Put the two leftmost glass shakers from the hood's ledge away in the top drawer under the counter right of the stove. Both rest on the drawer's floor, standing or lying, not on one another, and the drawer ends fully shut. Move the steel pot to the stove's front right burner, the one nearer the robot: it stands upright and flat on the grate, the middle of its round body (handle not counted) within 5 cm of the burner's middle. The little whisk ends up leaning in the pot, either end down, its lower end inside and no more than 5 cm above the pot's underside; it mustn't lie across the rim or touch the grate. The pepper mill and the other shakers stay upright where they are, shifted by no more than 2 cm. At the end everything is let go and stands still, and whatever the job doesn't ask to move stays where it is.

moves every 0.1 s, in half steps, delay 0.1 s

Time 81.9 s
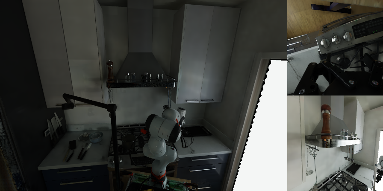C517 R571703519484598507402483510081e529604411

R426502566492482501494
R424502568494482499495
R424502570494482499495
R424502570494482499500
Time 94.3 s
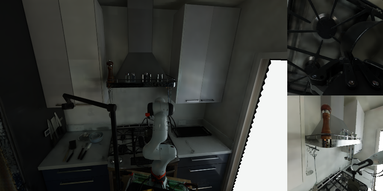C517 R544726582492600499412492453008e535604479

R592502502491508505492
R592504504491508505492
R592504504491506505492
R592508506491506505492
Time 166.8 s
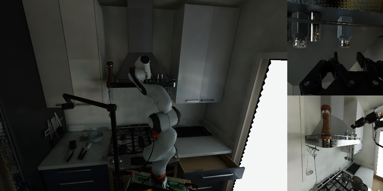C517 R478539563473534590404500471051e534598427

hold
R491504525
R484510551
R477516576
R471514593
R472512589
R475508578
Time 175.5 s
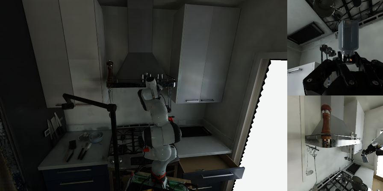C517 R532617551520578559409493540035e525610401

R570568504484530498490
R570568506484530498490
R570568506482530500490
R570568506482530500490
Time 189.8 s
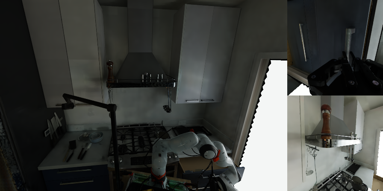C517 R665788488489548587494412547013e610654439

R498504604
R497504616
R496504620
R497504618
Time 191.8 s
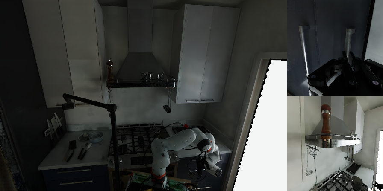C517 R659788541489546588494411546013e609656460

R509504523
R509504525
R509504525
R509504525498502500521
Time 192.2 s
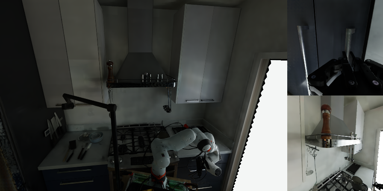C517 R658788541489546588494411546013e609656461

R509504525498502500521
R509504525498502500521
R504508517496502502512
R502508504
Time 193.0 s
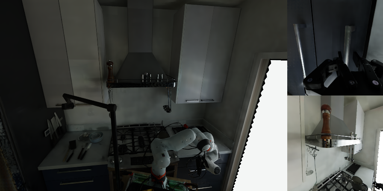C517 R660788545490547588495412547033e609657462

hold
hold
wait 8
R501484476
R503472454
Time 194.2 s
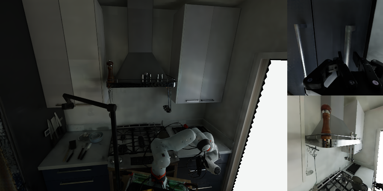C517 R660789544490547588495412547033e609657462

R505444436
R500418428
R491400435
R484394446504494502500
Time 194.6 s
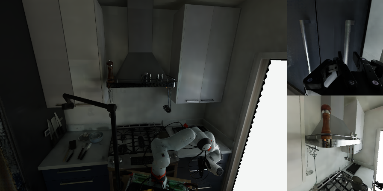C517 R664783536493548587495412548033e608652459

R476418465502494502500
R470446480502494504500
R467470490502492504500
R468484494502492504500
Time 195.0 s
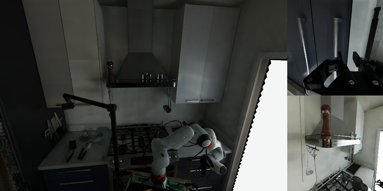C517 R665774532493548587495412548033e605644457

R472490495504492504500
R476488495504494504500
R483488494
R491488495
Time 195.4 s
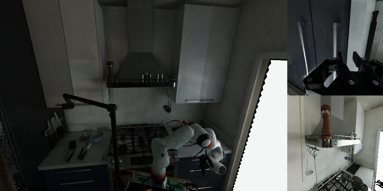C517 R662774532490547587495412547033e605643456

R496490496
R500494498
hold
hold
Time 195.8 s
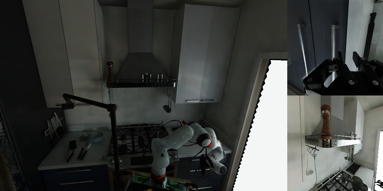C517 R661772531489547588495412547033e605642456

hold
hold
hold
hold
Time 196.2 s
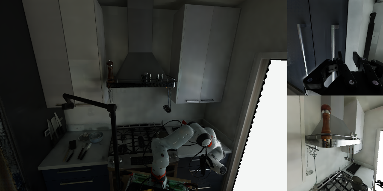C517 R661772531489547588495412547033e605642456

hold
hold
hold
hold
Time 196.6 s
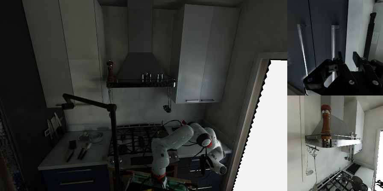C517 R661772531489547588495412547033e605642456

hold
hold
hold
hold
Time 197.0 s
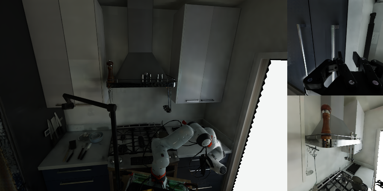C517 R661772531489547588495412547033e605642456

done
